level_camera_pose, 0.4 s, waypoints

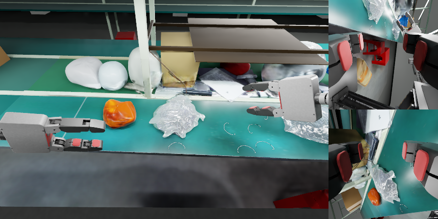R 457 568 622, -37 63 68, 27 77 -57, 106. L -259 534 358, 93 33 19, 33 -94 1, 106. Base. Head 0 46. Camera 741, 0 72 69, 100 0 0
R614642405463563568527577443106 L435633340593533519533406501106 B500500500 E500500

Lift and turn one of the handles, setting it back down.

R593659389446568549555573460106
